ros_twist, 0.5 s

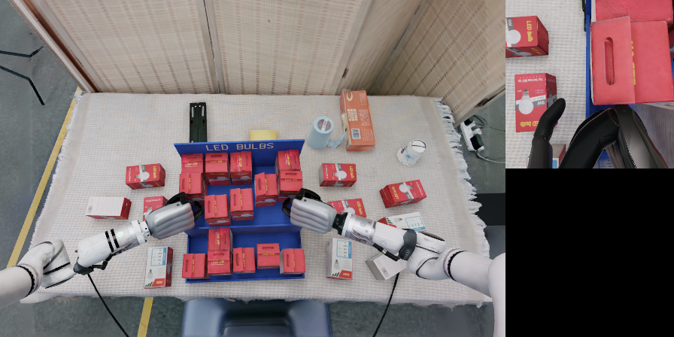R 440 -139 136, 42 1 -91, -2 100 0, 59, tips -36 88 125, -48 138 137, -41 83 78, -53 81 63, -67 76 50. L 430 192 135, 42 1 -91, 3 -100 0, 59, tips 32 84 128, 50 132 142, 41 79 82, 51 81 63, 66 81 50. Camera 217 -2 872, 40 0 -92, -1 -100 0

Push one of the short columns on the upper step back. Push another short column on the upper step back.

right_twist: {linear: {x: -0.003, y: -0.001, z: 0.007}, angular: {x: 0.00, y: 0.00, z: 0.00}}
right_gripper: {position: 0.056}
right_thumb: {thumb_x: 0.000, thumb_y: 0.000, thumb_z: 0.000}
right_index: {index_x: 0.000, index_y: 0.000, index_z: 0.000}
right_middle: {middle_x: 0.000, middle_y: 0.000, middle_z: 0.000}
right_ring: {ring_x: 0.000, ring_y: 0.000, ring_z: 0.000}
right_little: {little_x: 0.000, little_y: 0.000, little_z: 0.000}
left_twist: {linear: {x: -0.005, y: 0.000, z: 0.008}, angular: {x: 0.00, y: 0.00, z: 0.00}}
left_gripper: {position: 0.056}
left_thumb: {thumb_x: 0.000, thumb_y: 0.000, thumb_z: 0.000}
left_index: {index_x: 0.000, index_y: 0.000, index_z: 0.000}
left_middle: {middle_x: 0.000, middle_y: 0.000, middle_z: 0.000}
left_ring: {ring_x: 0.000, ring_y: 0.000, ring_z: 0.000}
left_little: {little_x: 0.000, little_y: 0.000, little_z: 0.000}
